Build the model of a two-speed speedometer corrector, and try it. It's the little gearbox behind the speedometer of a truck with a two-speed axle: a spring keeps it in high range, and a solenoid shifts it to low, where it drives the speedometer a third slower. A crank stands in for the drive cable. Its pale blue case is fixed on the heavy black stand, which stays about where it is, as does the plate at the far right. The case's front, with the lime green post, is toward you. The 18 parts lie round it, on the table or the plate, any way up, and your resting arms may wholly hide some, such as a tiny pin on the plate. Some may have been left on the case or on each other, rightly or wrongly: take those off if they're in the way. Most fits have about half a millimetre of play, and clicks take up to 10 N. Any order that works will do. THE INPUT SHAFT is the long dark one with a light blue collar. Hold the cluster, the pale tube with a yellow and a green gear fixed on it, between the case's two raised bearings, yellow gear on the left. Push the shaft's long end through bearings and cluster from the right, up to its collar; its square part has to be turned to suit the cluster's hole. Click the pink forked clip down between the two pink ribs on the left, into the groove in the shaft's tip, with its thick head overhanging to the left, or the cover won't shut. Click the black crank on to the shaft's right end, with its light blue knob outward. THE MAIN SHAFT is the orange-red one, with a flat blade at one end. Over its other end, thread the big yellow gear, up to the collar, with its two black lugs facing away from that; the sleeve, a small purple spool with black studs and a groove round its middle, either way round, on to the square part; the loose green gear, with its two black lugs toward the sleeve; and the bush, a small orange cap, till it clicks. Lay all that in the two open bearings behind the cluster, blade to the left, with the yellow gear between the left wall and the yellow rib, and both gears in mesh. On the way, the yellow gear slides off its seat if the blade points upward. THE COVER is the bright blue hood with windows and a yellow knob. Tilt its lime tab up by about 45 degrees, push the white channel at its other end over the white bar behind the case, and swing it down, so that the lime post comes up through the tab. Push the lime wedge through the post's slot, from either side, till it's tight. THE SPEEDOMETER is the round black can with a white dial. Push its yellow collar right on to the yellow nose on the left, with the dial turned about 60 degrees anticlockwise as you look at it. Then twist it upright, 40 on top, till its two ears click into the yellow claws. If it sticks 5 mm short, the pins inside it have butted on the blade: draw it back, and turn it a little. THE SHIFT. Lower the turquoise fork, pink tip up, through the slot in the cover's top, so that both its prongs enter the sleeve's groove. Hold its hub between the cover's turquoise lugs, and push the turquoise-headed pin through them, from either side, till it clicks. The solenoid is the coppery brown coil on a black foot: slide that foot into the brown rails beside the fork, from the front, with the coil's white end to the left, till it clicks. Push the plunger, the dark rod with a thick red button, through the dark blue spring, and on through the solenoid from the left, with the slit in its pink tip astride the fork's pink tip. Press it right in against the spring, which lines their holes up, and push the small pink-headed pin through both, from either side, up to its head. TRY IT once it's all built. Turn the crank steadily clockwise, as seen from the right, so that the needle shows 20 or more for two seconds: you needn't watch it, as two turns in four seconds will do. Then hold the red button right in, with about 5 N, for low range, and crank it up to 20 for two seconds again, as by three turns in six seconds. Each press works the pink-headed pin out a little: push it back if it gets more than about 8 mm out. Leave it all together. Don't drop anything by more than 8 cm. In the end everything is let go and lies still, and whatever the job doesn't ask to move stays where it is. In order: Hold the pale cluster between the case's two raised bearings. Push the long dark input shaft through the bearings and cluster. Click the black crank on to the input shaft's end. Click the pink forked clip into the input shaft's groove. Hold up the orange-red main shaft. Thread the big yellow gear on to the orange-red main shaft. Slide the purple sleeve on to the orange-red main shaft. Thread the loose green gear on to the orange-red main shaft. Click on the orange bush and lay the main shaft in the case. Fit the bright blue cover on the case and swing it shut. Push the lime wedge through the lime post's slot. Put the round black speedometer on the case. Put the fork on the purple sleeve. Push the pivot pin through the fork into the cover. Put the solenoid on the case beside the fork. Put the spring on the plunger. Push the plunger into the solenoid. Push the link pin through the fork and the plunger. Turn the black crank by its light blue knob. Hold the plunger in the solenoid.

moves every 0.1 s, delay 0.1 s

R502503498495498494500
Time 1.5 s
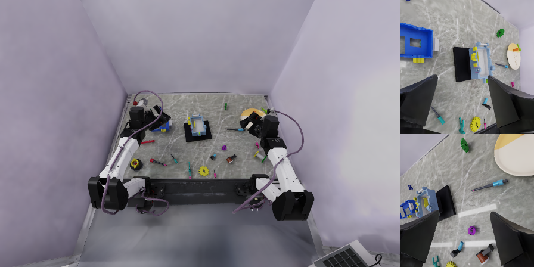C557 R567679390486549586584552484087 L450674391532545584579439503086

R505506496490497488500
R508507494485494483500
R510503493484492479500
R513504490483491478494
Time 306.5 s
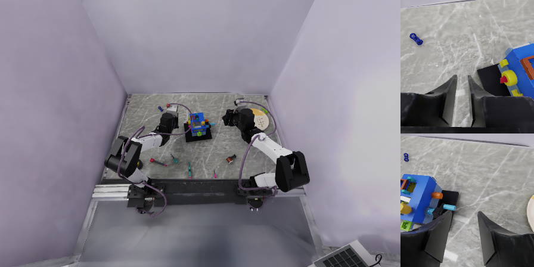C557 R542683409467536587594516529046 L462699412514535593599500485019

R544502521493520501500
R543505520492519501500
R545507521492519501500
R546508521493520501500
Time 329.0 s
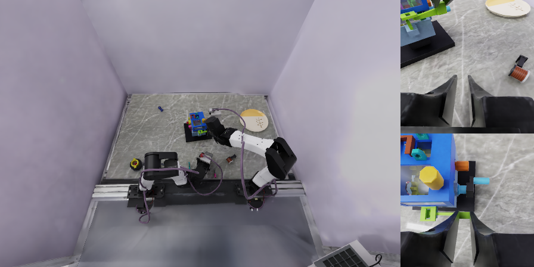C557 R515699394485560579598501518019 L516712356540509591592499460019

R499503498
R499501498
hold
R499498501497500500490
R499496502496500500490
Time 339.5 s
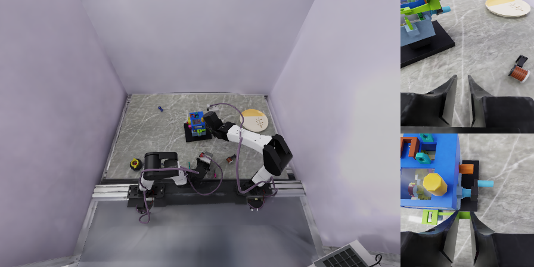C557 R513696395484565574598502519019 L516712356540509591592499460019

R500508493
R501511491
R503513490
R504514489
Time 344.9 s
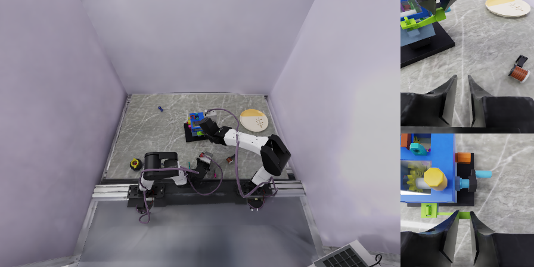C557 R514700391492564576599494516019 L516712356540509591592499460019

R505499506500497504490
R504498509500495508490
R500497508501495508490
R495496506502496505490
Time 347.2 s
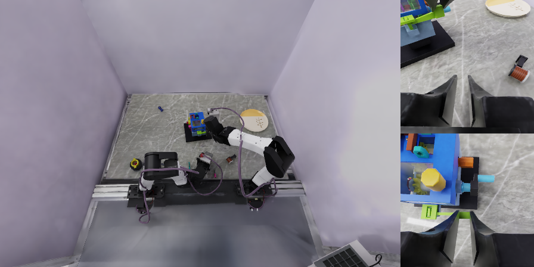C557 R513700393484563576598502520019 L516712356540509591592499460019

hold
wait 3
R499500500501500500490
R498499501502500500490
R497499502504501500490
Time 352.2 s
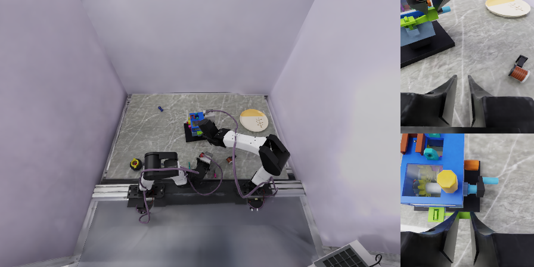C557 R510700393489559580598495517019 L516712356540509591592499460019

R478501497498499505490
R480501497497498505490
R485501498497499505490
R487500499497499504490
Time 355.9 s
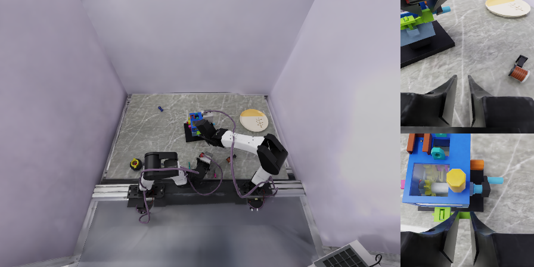C557 R507700392488559580598496517019 L516712356540509591592499460019

R502500500498498504490
R502499500498498504490
R502499500498498503490
R502499500498499502490
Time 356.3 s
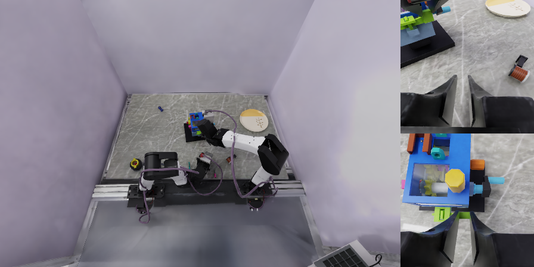C557 R507700392486559579598498518019 L516712356540509591592499460019

R502499500
R502499500
R502499500
R502499500
R502499500
R504499499
R506498499499500500490
R509498499
R511499500
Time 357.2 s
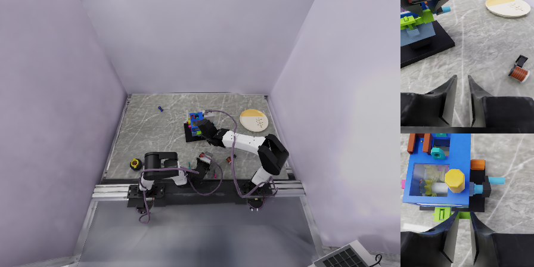C557 R507700392486559580598498518019 L516712356540509591592499460019

R513499500
R516499500
R518498501
R520498501
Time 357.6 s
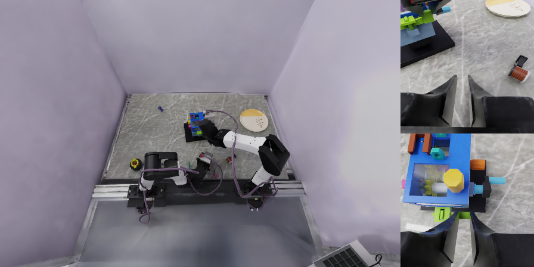C557 R508700392484559579598501519019 L516712356540509591592499460019

R522498501499501497490
R525498501499501496490
R527497501499502495490
R529497501499502494490
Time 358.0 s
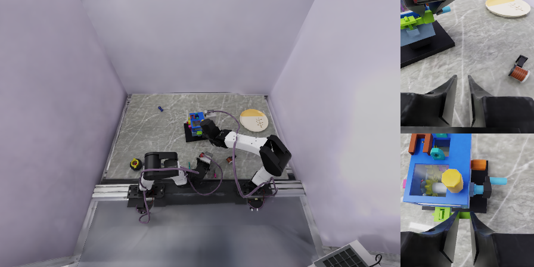C557 R508701392480558579598505521019 L516712356540509591592499460019

R532497502499503493490
R534497502499503493490
R536497502499504492490
R539496502499505491490
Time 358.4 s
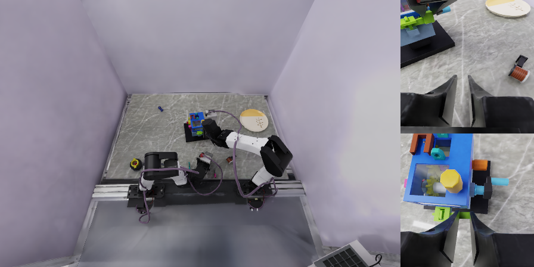C557 R508701393477558578597508523019 L516712356540509591592499460019

R538495502499505490490
R530494501499505491490
R518493499499503494490
R512492497499501496490
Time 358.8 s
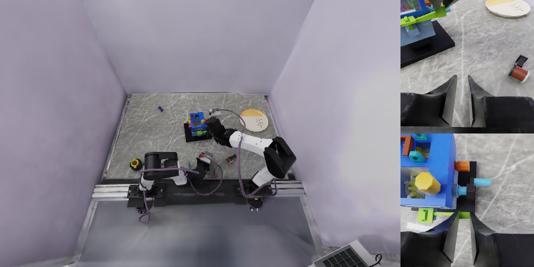C557 R516700394484559579598501519019 L516712356540509591592499460019

R509491497499501497490
R508490497
R508492497
R507493497
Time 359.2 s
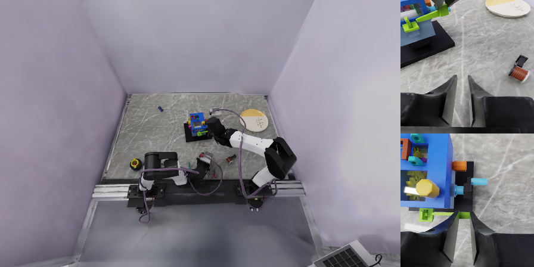C557 R516700394485559580598500518019 L516712356540509591592499460019

R506493497
R506493497
R505493498
R504494499
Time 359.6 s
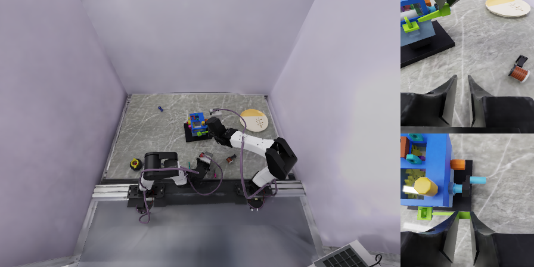C557 R517698394485559579598500519019 L516712356540509591592499460019

R503498500
R502502500
R501503500
R499502500
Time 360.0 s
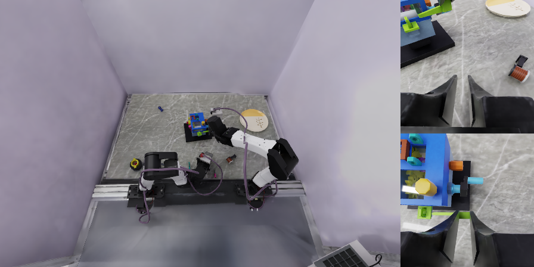C557 R518697393486560579598499518019 L516712356540509591592499460019

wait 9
R495502500
R492502500
R492502500
R491502500
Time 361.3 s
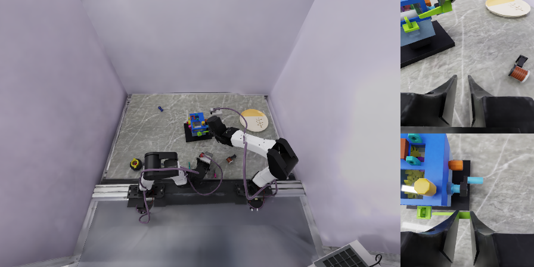C557 R518698394487560579598498518019 L516712356540509591592499460019

R490503499
R490502499
R490504499
R491505499
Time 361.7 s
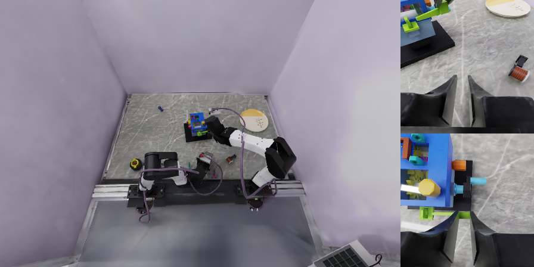C557 R516698394487560579598497519019 L516712356540509591592499460019

R492505499
R493504499
R494502499
R495501499
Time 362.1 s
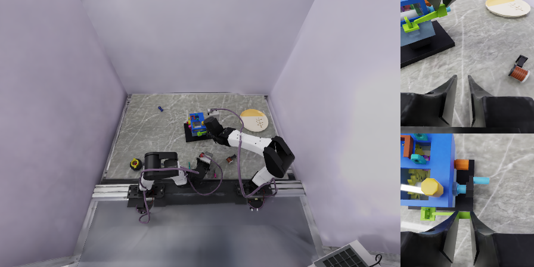C557 R515699394487560579598497519019 L516712356540509591592499460019

R496501499
R496501499
R496501499
R496501499
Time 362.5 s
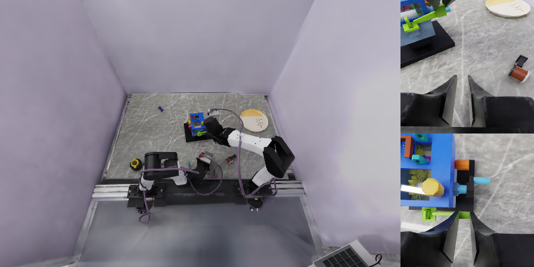C557 R514700393487560579598498518019 L516712356540509591592499460019

R498501500
hold
hold
hold
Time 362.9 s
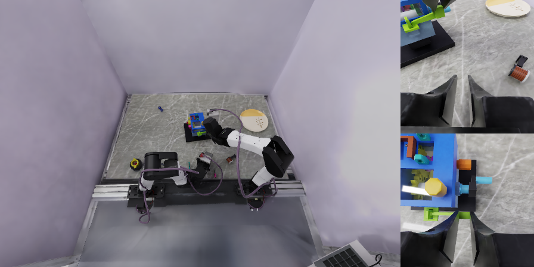C557 R514700393486560579598499518019 L516712356540509591592499460019

hold
R500500499
R499500498
R498500498
R497500498
R496501498
R497501498
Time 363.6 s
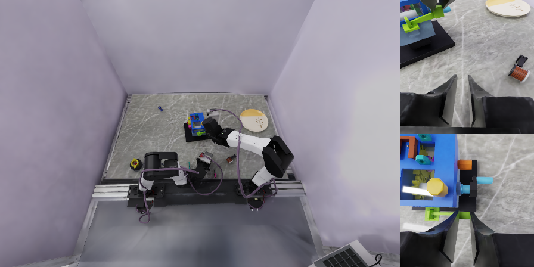C557 R513700393486559579598499518019 L516712356540509591592499460019

R497501498
R497501498
R496500498
R496500498
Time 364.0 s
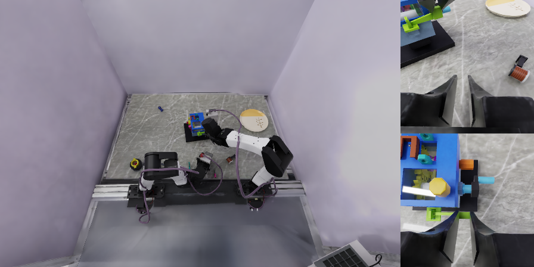C557 R513700393487559579598498518019 L516712356540509591592499460019

R496500499
R496501499
R496501499
R496501499
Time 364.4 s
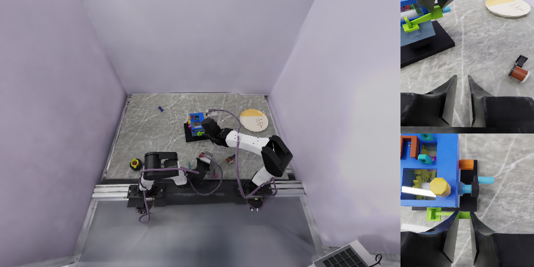C557 R512700393488559579598497517019 L516712356540509591592499460019

R496501499
R497501499
R497501499
R497501499
R497501499
R497501499
R497501499
R497500498
R496500497
R495500496
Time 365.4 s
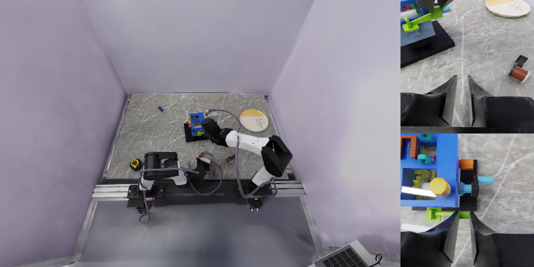C557 R512700393488560579599498517019 L516712356540509591592499460019

R496500497
R499500498
R500500498
R499500498
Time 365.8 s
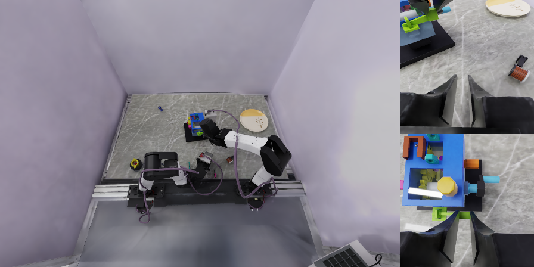C557 R510700392486559579599500517019 L516712356540509591592499460019

R498500498
R497500498
R498500498
R498501499
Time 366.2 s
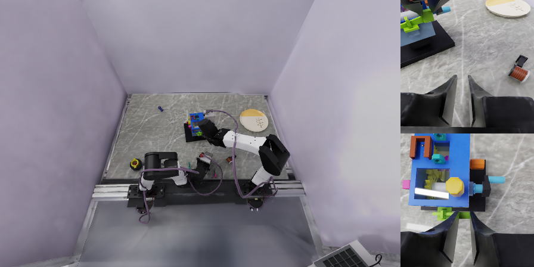C557 R507700392486559579598500518019 L516712356540509591592499460019

R496501499
R495501499
R493501498
R491501498
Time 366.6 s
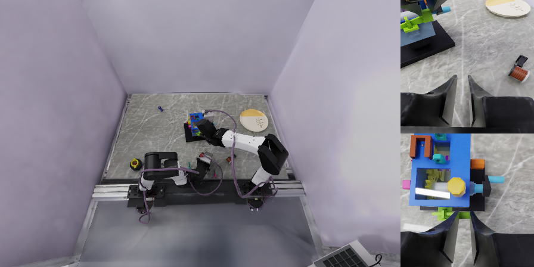C557 R507700392488560579599498516019 L516712356540509591592499460019

R489501498
R489501498
R490501499500497502490
R490501499500497503490
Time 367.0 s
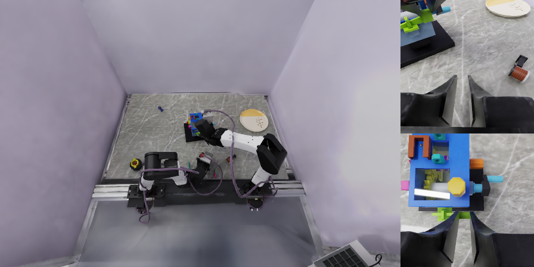C557 R507700392491560580599496515019 L516712356540509591592499460019

R490501499500496503490
R490501499500496503490
R490501499500496503490
R490501499500496503490
R490501499500496503490
R490501499500496503514
R490501499500496503509
R490501499500496503508
R493500498500497501500
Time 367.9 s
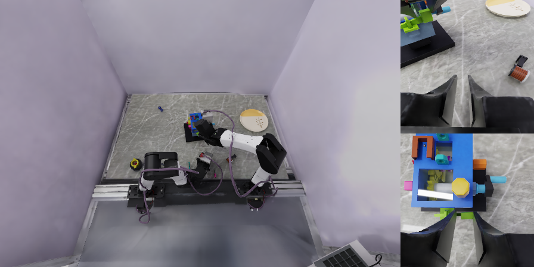C557 R506700392489559580599498516029 L516712356540509591592499460019

R496500498
R496500498
R490498497500496503500
R485496496500495505500
R482495496500494506500
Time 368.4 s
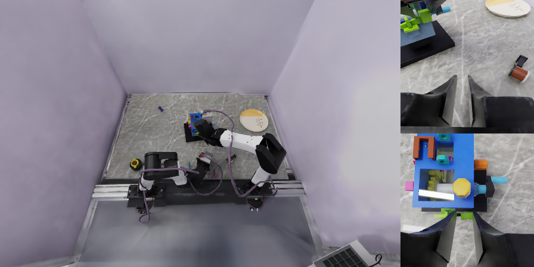C557 R506700392489559580599497516029 L516712356540509591592499460019

R482495496500494507500
R479494495500494508500
R477493494500493509500
R474492494500493510500
R471491494500492511500
R468490493500491512500
R468490493500491512500
R468490493500491512500
R468490493500491512500
R469490493500491512500
R468490493500491512500
R469490493500491512500
R468490493500491512500
R469490493500491512500
R469490493500491512500
R468490493500491512500
R468490493500491512500
R478492495500494509500
R487495498500496506500
R496497499500498503500
R504499501500500500500
R503499501
R503499500
R503499500
R503499500
R504494497
R504489494
R506483492
R507477489
R509471487
R510467486
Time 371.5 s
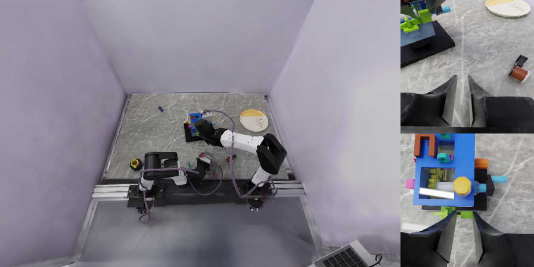C557 R506699390487560579598497518028 L516712356540509591592499460019

R509470490 L487496502498496503500
R509477494 L473492504497492506500
R516489498500504497500 L459487506496489508500
R519497499499505495500 L450484507496487509500
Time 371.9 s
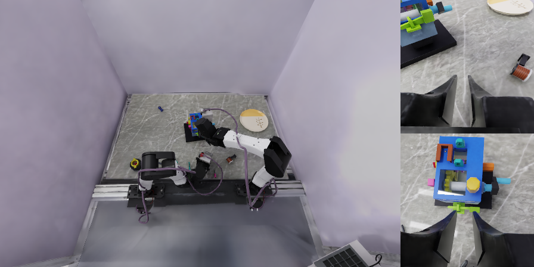C557 R503692388481558579598503522028 L513709356537511592593501462019

R519497499499505495500 L445489508495487510500
R520497499499505495500 L455501506496489511500
R518496500500505495500 L453505505495490512500
R515495500501504496500 L452505505495490512500
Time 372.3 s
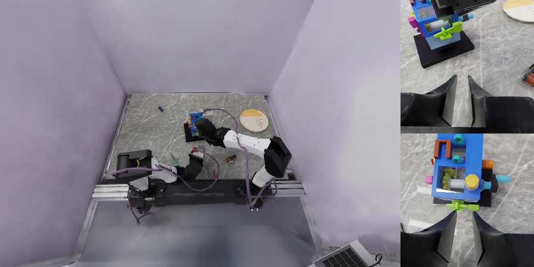C557 R504692387482560578598501521028 L502703357529515594595502470019

R511496502501503497500 L444501506494489512500
R507499502501502498500 L454498505496491508500
R501496498500499499500 L453499504496491508500
R496492495499495501500 L451504503495492510500
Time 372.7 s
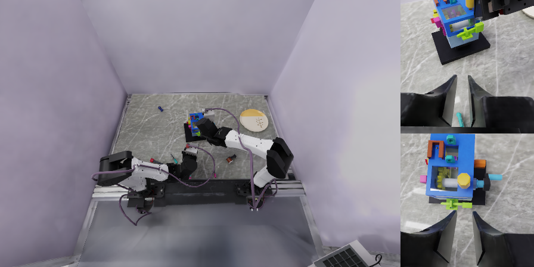C557 R507691387486560579598499519028 L492699358522520595597503476019

R491488491499492502500 L444502504494491511500
R490489491499492502500 L455501503495492509500
R483492488498487503500 L456501502495493509500
R477496486497483503500 L456505501494494510500
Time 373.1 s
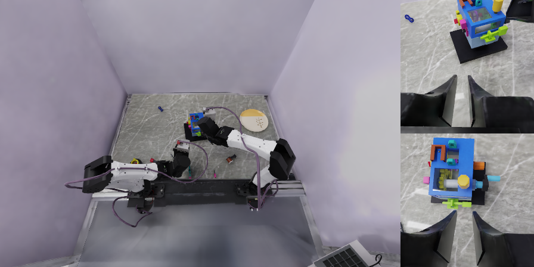C557 R507687386483559579598501521028 L479695360514523596599506484019

R471498483496480503500 L449500503493494509500
R474498485497482503500 L459499501494495507500
R468498483498481504540 L460500500494496507500
R464497482498480505540 L461502500493496509500
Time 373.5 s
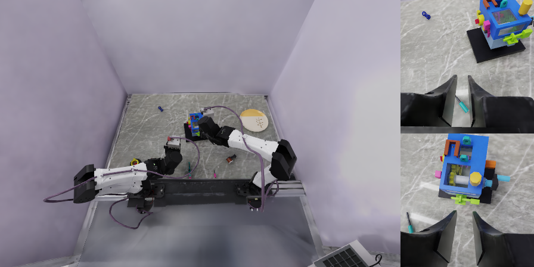C557 R503687383473561574595503531037 L467692361507527596599507490019

R459496481499478506540 L455497502492495508500
R464495485500481506521 L463494501494496506500
R461496485500480506517 L465491501494498506500
R458497485500479507508 L466490501494499506500
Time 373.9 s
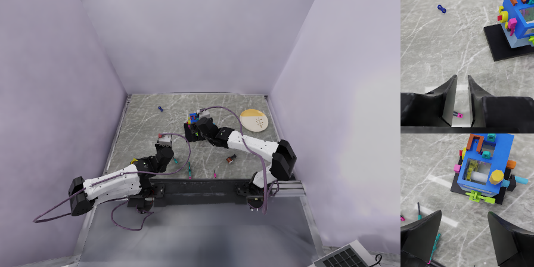C557 R496686378462562569590506544086 L455691362501531595600507497019

R452498482501477507500 L459486502493497505500
R458500485501480506500 L469488501495498505500
R456505485501480505500 L472486500495500504500
R454507484500480505500 L472487501494501504500
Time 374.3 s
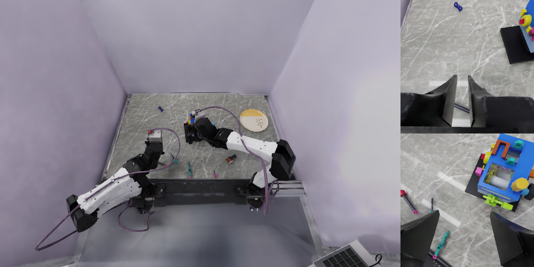C557 R488685374450559563582511556086 L443687362495534594600508503019

R449507483501478506500 L462486502493499504500
R455506484501480505500 L471485502495500502500
R454505484502480506500 L476484501495503501500
R453505483502479507500 L478485502495504501500
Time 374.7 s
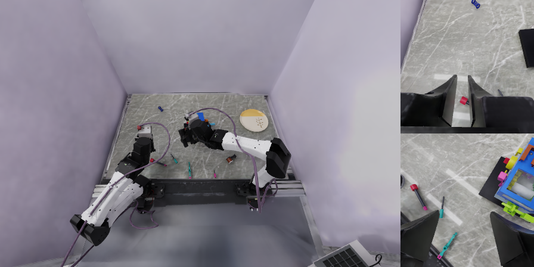C557 R480686370441558555574513566086 L430683363486539591599509511019

R447505482503477508500 L469482503495502500500
R455506483502480506500 L477485503496503501500
R453506482503480506500 L481485505496505500500
R452505481503479507500 L482485506496506499500
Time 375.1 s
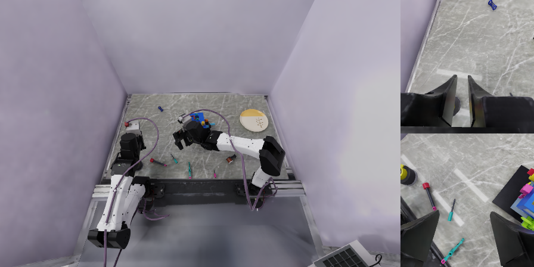C557 R470688367432556548565515575086 L419680363480543588598508518019

R446506479504477508500 L471481507496502498500
R455507481503480507500 L478482507498502498500
R454508480503479507500 L481481508499504498500
R451507479504478508500 L481481508499504497500
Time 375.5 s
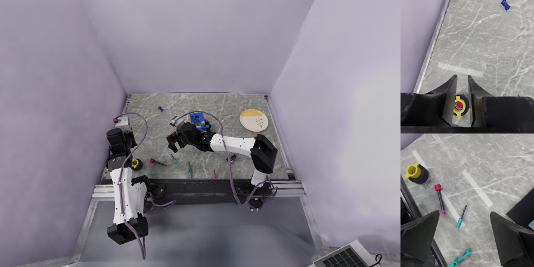C557 R460690363424553539554516583086 L408677364477547585597506523019

R447506479505477509500 L473478507499500497500
R444510475505475510500 L472479507500498496500
R444513473505474510500 L480482507500499496500
R448511475505475510500 L485485506501500496500
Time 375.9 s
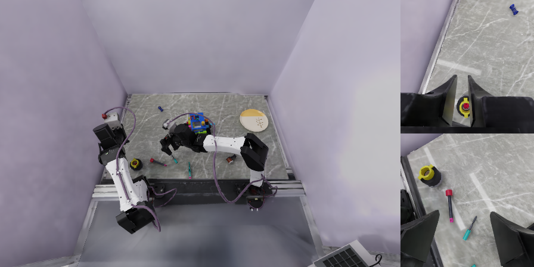C557 R448693359416548527539517590086 L398673365474551582595501530019

R448510475506474510500 L492487504
R448510473507473511500 L498488503502502500500
R452508474507475511500 L502491503502503500500
R452512472507474511500 L502492503501503501500
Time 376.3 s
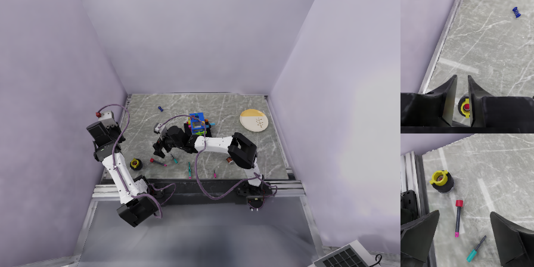C557 R435696355410541514522516596086 L395672365474552581595498532019

R452515470508473511500 L501491503502503501500
R458513473507475511500 L501491503502503501500
R458516472508474511500 L500492503
R460518471508473511500 L500495502
